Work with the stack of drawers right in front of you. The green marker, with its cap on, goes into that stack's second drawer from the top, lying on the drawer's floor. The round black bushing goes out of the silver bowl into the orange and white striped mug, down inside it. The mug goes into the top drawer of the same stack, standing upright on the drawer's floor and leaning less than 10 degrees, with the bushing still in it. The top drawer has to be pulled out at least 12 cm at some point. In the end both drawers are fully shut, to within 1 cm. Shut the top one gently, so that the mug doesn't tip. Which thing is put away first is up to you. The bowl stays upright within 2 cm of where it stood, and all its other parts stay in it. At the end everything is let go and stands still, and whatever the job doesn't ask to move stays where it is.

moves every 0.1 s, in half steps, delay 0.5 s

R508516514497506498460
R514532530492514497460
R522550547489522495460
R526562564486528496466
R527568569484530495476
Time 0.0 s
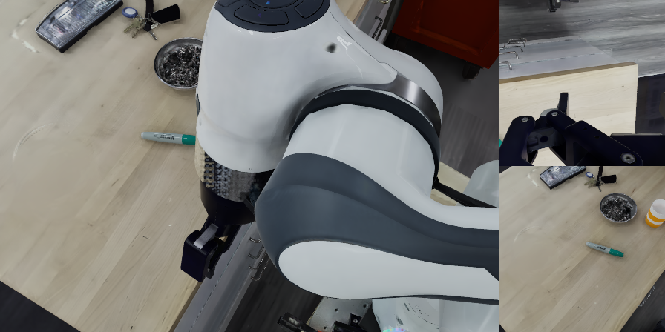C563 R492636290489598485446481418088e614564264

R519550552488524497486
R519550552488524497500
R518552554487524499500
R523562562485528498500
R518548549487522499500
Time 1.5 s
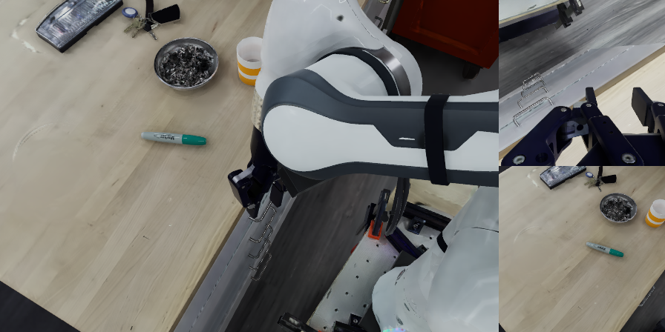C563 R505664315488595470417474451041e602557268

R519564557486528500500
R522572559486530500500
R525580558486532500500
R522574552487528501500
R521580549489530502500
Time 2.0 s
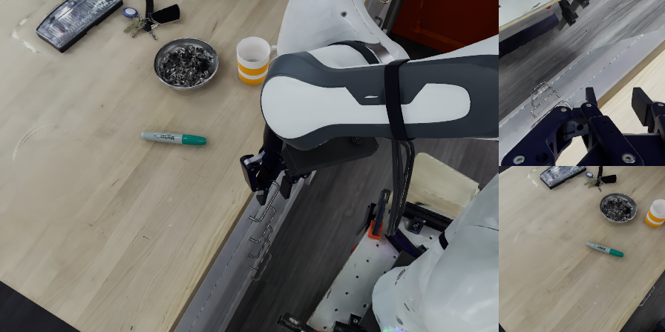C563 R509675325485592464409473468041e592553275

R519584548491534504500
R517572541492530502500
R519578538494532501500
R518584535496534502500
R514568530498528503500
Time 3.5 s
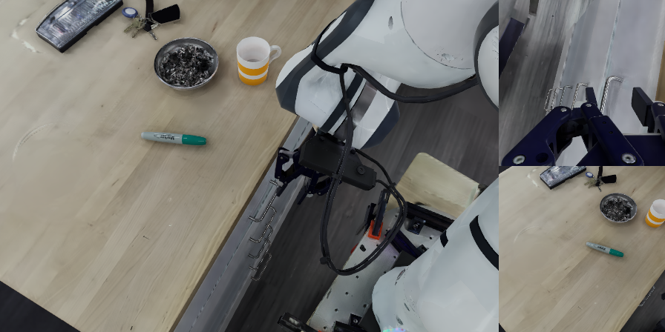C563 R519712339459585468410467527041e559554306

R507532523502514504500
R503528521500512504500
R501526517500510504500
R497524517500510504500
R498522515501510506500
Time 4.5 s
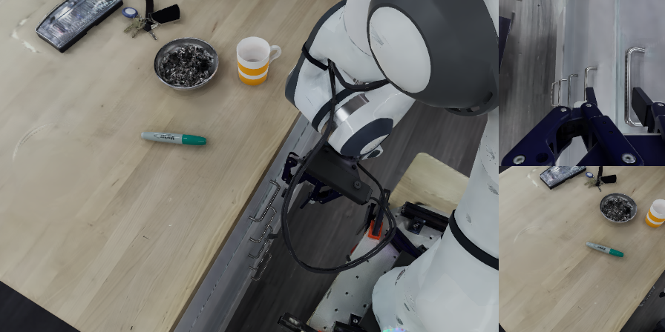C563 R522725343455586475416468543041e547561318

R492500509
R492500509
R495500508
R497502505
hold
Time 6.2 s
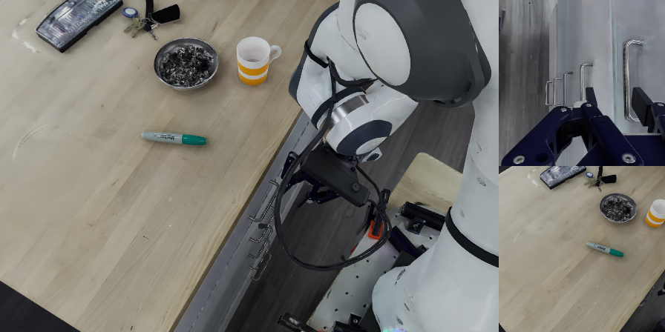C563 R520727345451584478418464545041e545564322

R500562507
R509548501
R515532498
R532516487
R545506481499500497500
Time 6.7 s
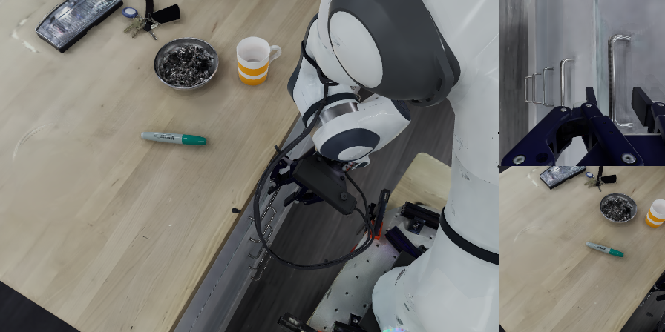C563 R514733348445582485422456544041e540568325

R561504470499500494500
R578502462498500492500
R590502455496500491500
R598502451496500488500
R585500459496500488500
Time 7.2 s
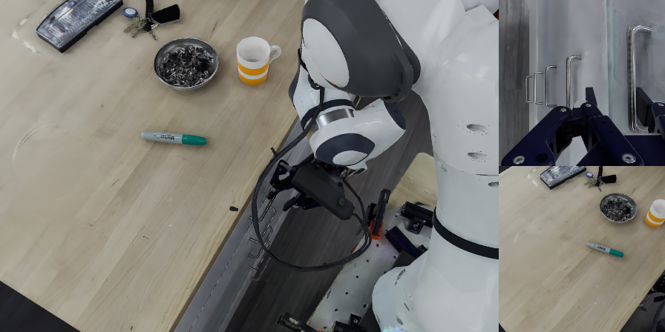C563 R515739347445582484422455543042e537573330

R568498467496498491500
R549478479496498491500
R536458485498496492500
R533430497497496493500
R532404509496498495500
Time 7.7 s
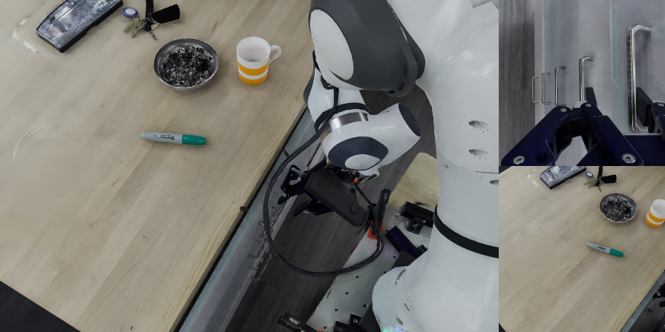C563 R523739343445582485422456545042e539572330

R538376526496498495500
R541354540497500498500
R535350546497502498500
R528354546497504501500
R501392536
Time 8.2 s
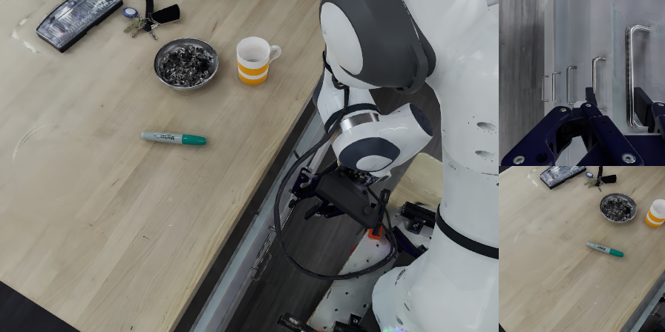C563 R528735342448583482420459543042e544568327

R481430523
R470464510
R473488502
R474496500496498495500
R476498504496498495500
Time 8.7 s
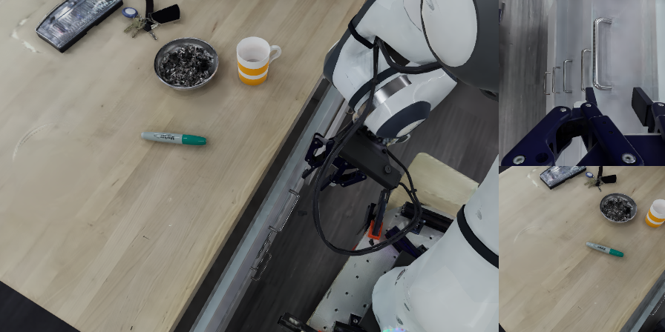C563 R532712354448583480420459543042e560556314

R479500508
R481502507
R481504507
R480504506
R482504505
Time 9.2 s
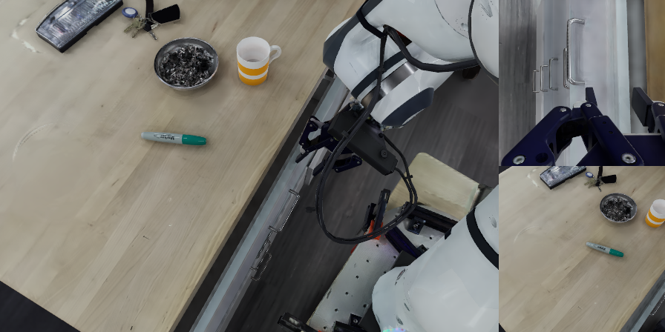C563 R527709356447582481420458543042e564554309

R486504503
R490504501
R494502498
R494502498
R494500498
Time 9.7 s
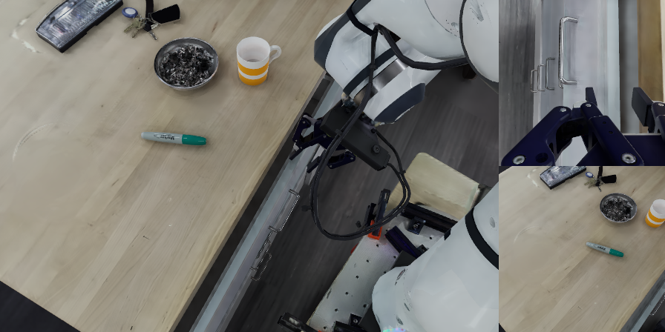C563 R525709357447583480419459542042e562554310

R494500498
hold
hold
hold
R503500502
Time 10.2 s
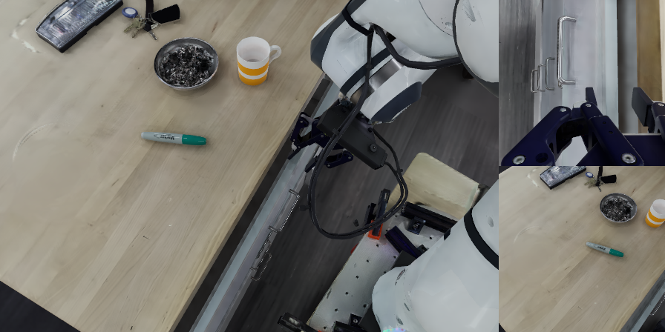C563 R524709358448583480419460543042e561554310

R503500502
R503500502
R504500500
R504500500
hold
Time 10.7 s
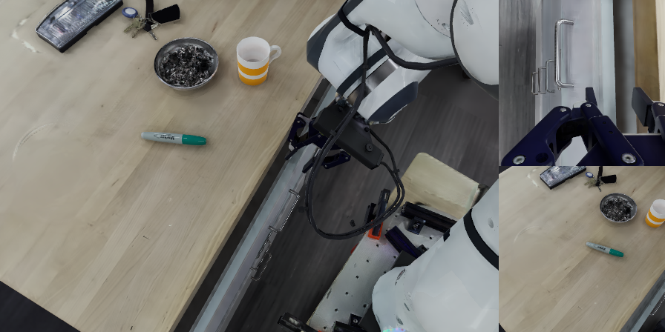C563 R523709358448583479420461544042e561554310

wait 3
R500502500
R497502501
R492504505
R489506507
R487516509
R487526509
R489536507
R490542505
R491544504
R489544502
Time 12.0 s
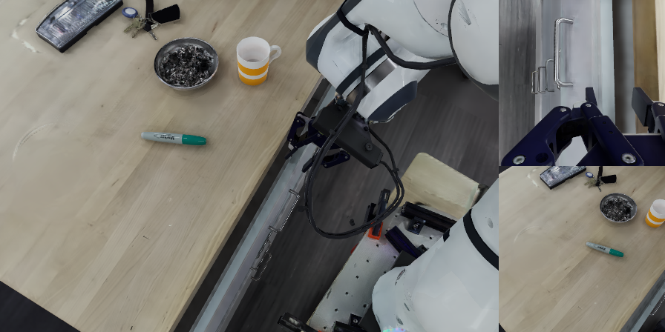C563 R523709358449583479419461544042e560555311

R494538501
R498534499
R506524494
R511514490
R520512484
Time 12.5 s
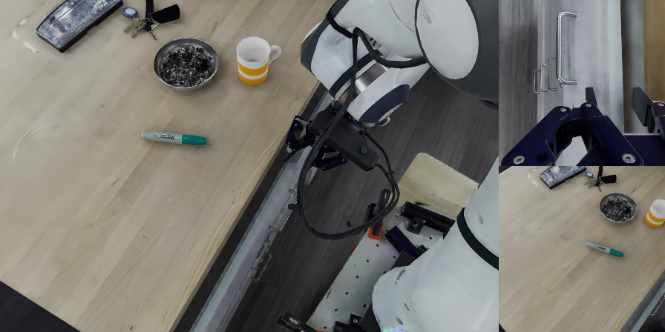C563 R523715358450584479419462544042e555557315

R527512479
R554508468494502494500
R578506455488502481500
R597504448483500470500
R609502444480502464500
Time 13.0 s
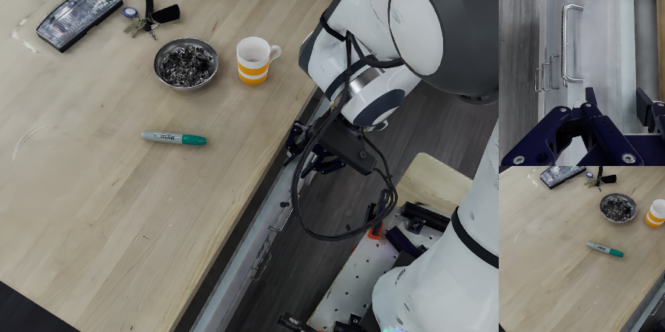C563 R523718358450584479418462543042e553559318

R608502445481502462500
R602500451483504463500
R594498456485504464500
R588496459485502467500
R564492470491502477500
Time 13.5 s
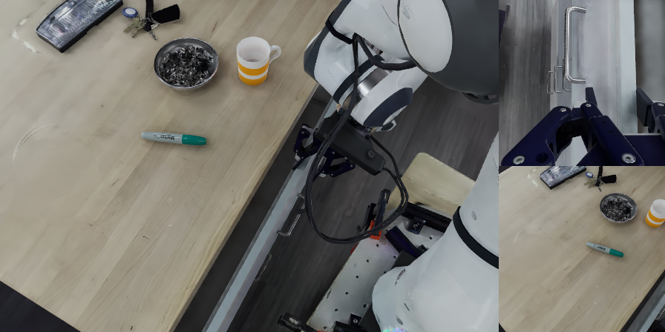C563 R533718354459587472415474545042e555558317

R540488478496504488500
R515458488499504494500
R499426494
R476402501503496502492
R456390503506492506492
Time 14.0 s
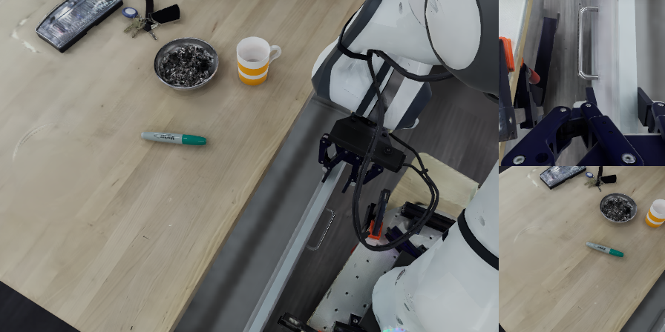C563 R546718348476590463412495546042e560556314

R430396506508484510493
R417410507511478509500
R417428507510474506500
R415438510511470505500
R419444515511468502500
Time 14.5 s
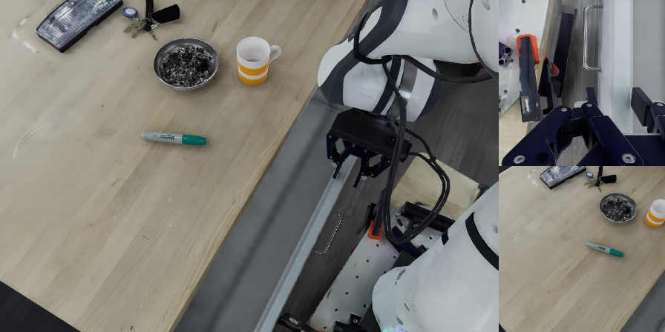C563 R547708351482592464410499543033e568553306

R422446519510468499500
R421446524510466499500
R422446526510464499500
R426450527510466499500
R428454532510464499500
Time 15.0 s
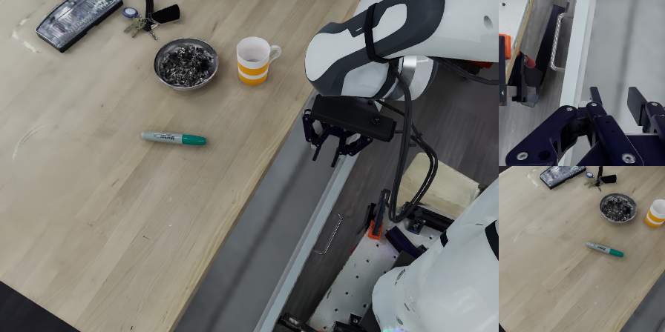C563 R532696355484594470404492526033e576550297

R430460539510462499500
R438468539508464498500
R440476547508462495500
R438480553508460495500
R442486554508462495500
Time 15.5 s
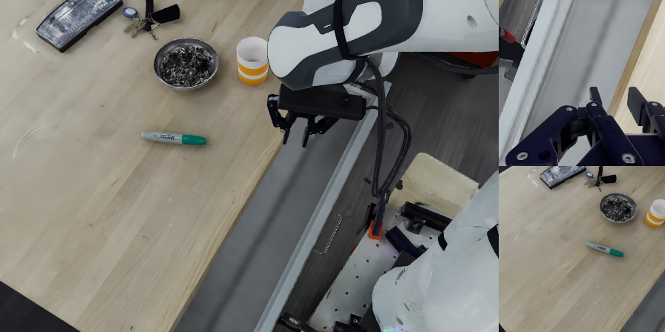C563 R517687361489597476401490506033e573550297

R441490560508462495500
R442496565508460495500
R448498564506462494500
R447502568506462494500
R446504575506460494500
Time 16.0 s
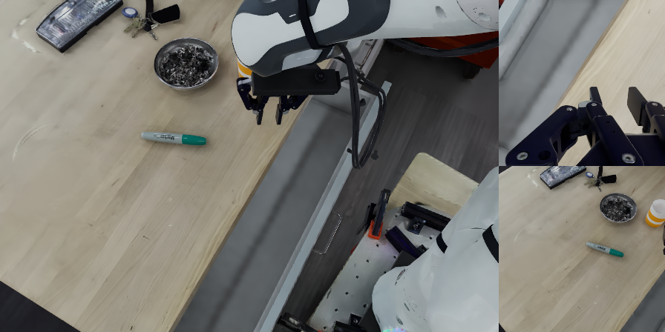C563 R506682369492598482401490487033e567551299

R448504571505462496500
R446504575505462496500
R445506576505460496500
R445506572505462496500
R446506575505462496500
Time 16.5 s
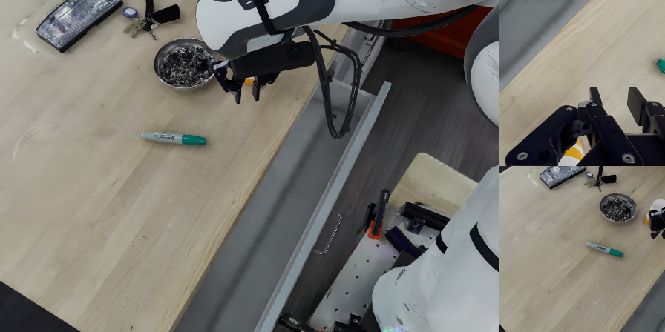C563 R495681383496599489407492464033e556554305

R446506575505462496500
R450504572504464498500
R464504553502472497500
R469504545501476498500
R474504538499478497500
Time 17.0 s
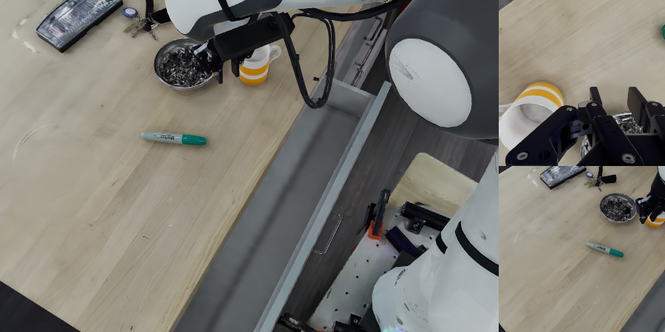C563 R485681396499600495416496446033e546559312

R476500534499480497500
R478500531499482497500
R480500525498484499500
R483500520498486499500
R484500518498486499500
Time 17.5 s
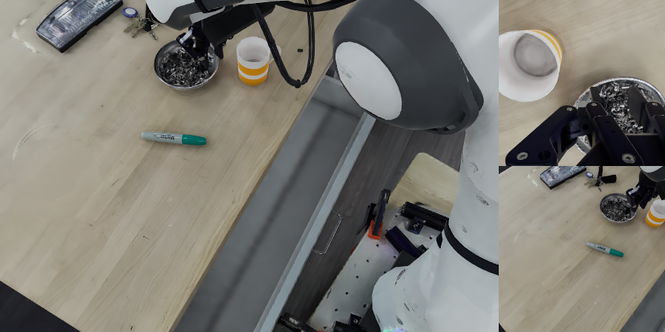C563 R479682405499600499424499435033e539563316

R487500518497486498500
R488500516497486498500
R490500512497488498500
R493500507497490498500
R493500503496492500500
